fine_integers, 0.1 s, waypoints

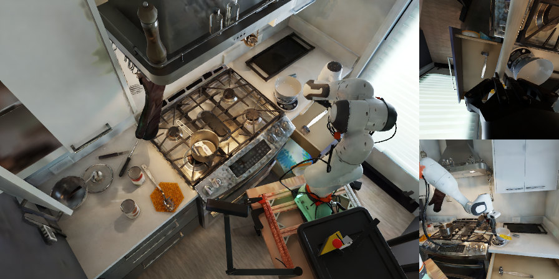R 505 -208 204, 16 -12 -98, 80 60 6, 17. Camera -319 645 1517, 48 -12 -87, -25 -97 0
50466,-20771,20418,13251,26268,-538,1675

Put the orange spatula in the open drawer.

51398,-31064,18281,14640,25043,-624,0
